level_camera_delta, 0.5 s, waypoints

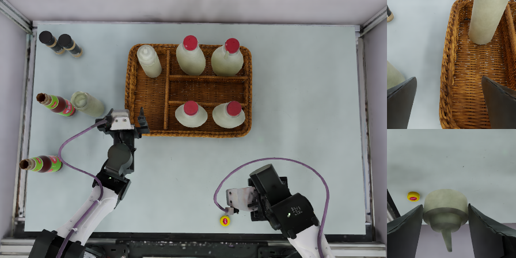R 231 870 -91, 0 100 4, -7 -4 100, 55. L -202 903 152, -7 24 97, 100 2 6, 82. Camera 1008, 0 99 11, 100 0 0

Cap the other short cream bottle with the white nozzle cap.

R466445514505454500487 L440500464507460499501
